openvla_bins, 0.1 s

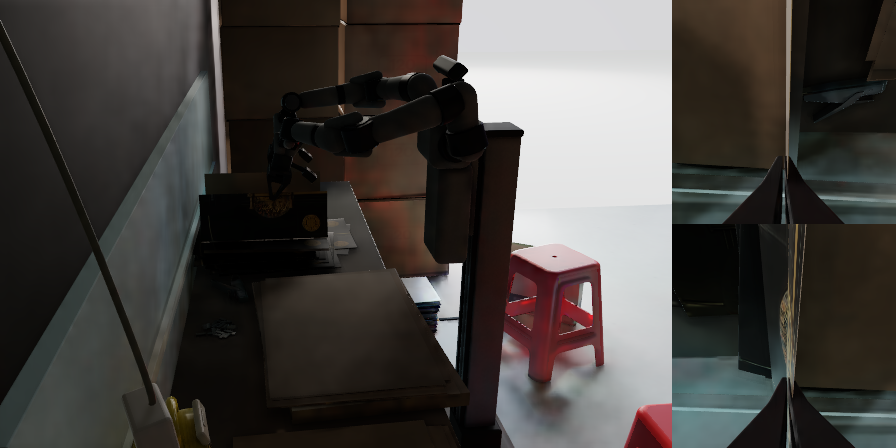R -207 -160 2258, -26 92 30, 11 33 -94, 1. L -186 -81 2034, -26 92 31, 11 34 -93, 1. Camera 872, 0 -94 -34

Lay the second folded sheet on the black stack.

128 128 128 127 129 128 113 128 128 128 127 128 128 112
